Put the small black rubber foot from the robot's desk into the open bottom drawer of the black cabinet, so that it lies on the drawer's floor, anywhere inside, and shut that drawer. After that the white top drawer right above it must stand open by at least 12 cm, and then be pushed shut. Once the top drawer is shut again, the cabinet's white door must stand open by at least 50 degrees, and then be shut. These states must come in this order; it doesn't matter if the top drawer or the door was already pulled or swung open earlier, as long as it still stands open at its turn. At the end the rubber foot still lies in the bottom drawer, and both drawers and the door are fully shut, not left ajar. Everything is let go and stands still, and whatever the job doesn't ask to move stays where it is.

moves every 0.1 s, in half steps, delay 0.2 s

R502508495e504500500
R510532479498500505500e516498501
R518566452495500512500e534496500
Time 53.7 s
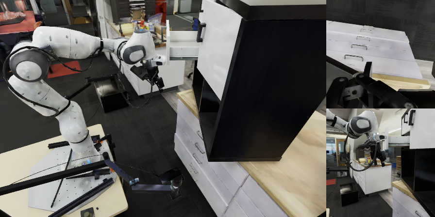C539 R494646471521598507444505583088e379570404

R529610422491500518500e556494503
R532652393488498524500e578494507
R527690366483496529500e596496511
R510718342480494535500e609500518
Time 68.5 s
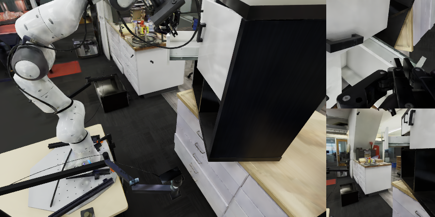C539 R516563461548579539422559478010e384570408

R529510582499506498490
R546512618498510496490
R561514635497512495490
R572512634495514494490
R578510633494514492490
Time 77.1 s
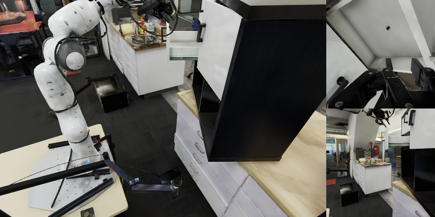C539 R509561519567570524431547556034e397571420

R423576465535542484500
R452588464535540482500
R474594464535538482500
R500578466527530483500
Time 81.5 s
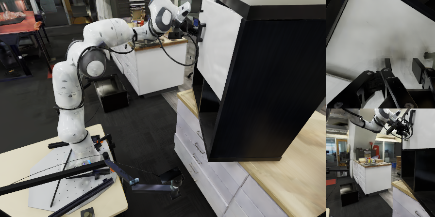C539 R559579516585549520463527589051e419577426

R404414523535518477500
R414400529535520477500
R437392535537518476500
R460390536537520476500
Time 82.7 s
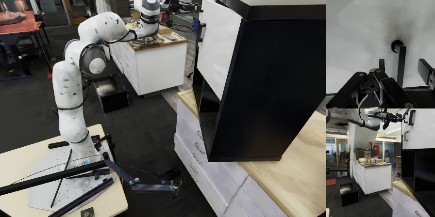C539 R553544527599507515485499599054e420578431

R514492511507502501500
R508494511505502502500
R501498511
R495498512
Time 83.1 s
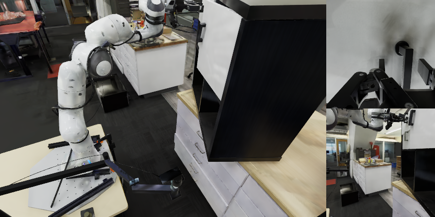C539 R558544527599507514486496599054e424581434

R490500512
R490500512
R489502510
R491502509
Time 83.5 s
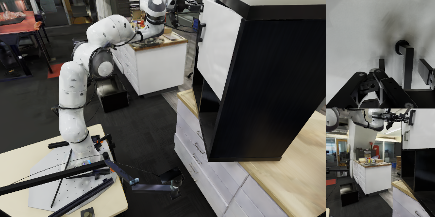C539 R559543527599506514486495599054e425582434

R490502507
R494502505
R496502502
hold
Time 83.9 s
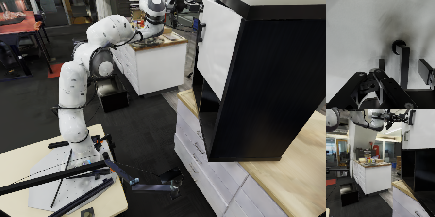C539 R558543528599506514487495599054e425582435

R501504497
hold
hold
hold
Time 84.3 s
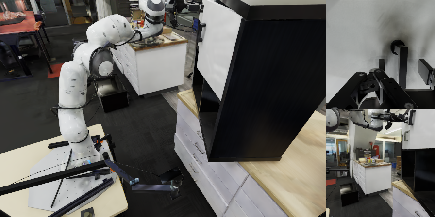C539 R558543528599507513487494599054e425582435

hold
R498500501500500500460
R497498499500500500460
R497498499500500500460
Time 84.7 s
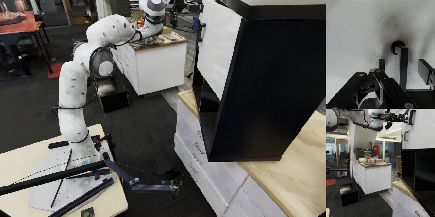C539 R558544528599507513487494599045e425582435

R497500499500500500460
R487500500500500500471
R475500500500500500481
R433500501500500500487
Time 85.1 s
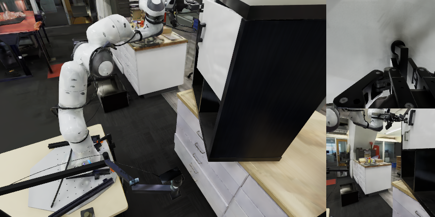C539 R558544528599507513487494599013e424582435

R393502502500500500487
R356504500502500499487
R329504501
R331504500
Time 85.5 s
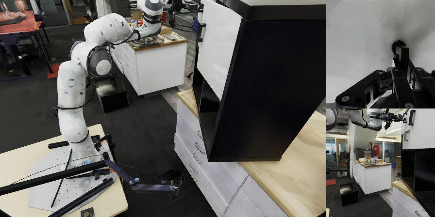C539 R552544528599509512488495599013e419579433

R341504502
R368502501502496495490
R391502503502496495490
R423500504502496495490
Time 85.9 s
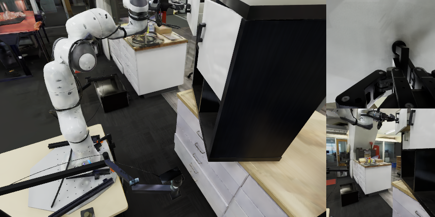C539 R534544528599510511489495599013e407573427

R447500503502496495490
R464500505502496495490
R473500505502496495490
R477498503502496495490
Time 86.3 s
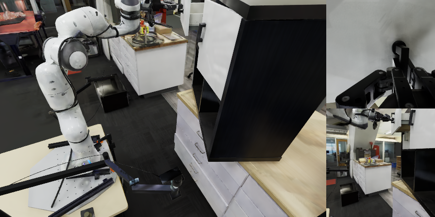C539 R527544527599509512489495599013e401572424

R478498505502496495490
R479498504502496495490
R484498504502496495490
R491498505
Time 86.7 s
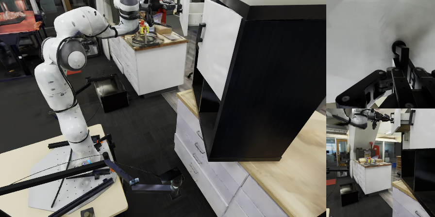C539 R525544527599509512488495599013e400571424

R497498504
R502498504
R506500503
R506500503
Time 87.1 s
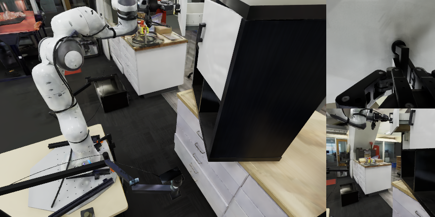C539 R523544527599507513487494599013e398571423

R506500503
R506500503
R506500503
R506500503
R506500503
R506500503
R506500503500500500521
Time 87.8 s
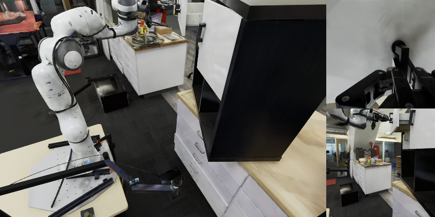C539 R523544527599507514487494599013e398571422

R506500503500500500521
R505500504500500500521
R506498495501504502512
R505496488501506502500
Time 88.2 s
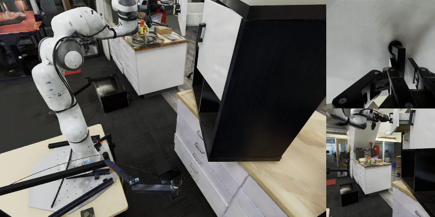C539 R523545529599506516484495599032e399571423

R504496487501506502500
R502498487
R502502490
R501502493
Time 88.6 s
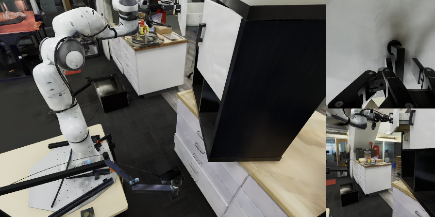C539 R524544529599506515486494599034e399571423

R500504496
R498504496
hold
hold
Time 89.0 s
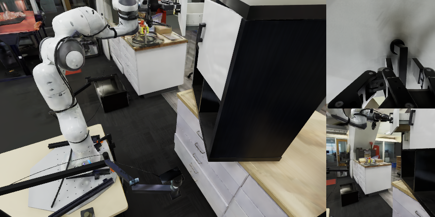C539 R524544528599506513487494599034e399571423

hold
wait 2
R513502500
R528500501
R569498502
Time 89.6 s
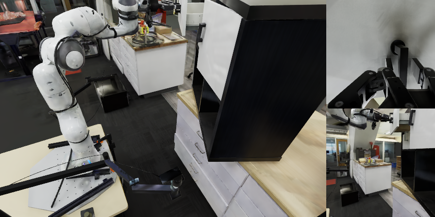C539 R524544528599507513487494599034e400571423

R607498503
R637496503
R650496503
R644496504
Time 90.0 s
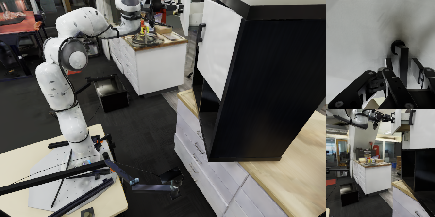C539 R534544528599508512489494599034e406573427

R628494508
R605490511
R585488512501494497500
R567488512501494497500
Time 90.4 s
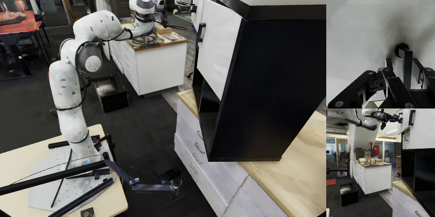C539 R549545527599508511490494599034e416577431

R556488512501494497500
R547488512500494496500
R540488511500494496500
R533488512500494496500
